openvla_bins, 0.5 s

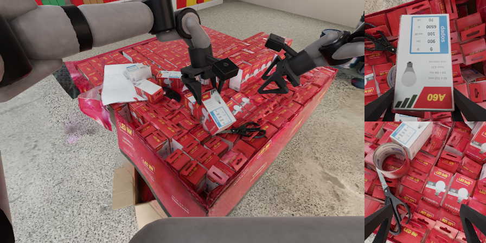R 253 -118 558, -57 33 75, 42 -67 61, 77. L 71 -69 497, 22 83 51, -87 41 -29, 58. Base. Camera 500, -1 -69 -73

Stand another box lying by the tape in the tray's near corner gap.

128 128 128 128 128 128 218 118 164 94 201 189 169 157 128 128 128
